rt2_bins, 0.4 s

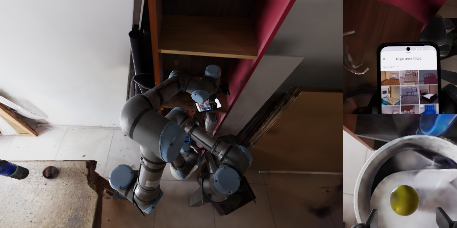R 337 -84 -343, 14 2 -99, 17 -99 0, 79. L 468 -221 274, 5 -16 -99, -96 -28 0, 80. Camera -164 28 1165, 53 0 -85, 3 -100 2

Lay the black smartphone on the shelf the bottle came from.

0 128 128 128 128 128 128 25 210 114 119 127 127 100 138
